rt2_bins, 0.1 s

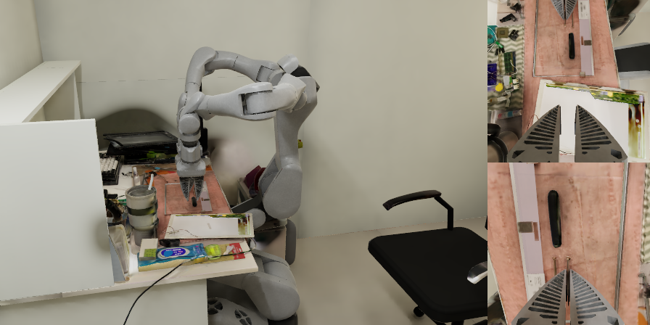R 147 -119 27, 1 -10 -99, 100 4 0, 3. L 120 172 116, 1 -26 -97, -100 -6 0, 27. Base. Camera 56 1698 805, -8 -94 -34, -100 9 0

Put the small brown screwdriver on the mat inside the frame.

0 126 126 123 128 129 127 255 128 128 128 128 128 128 196 128 128 128
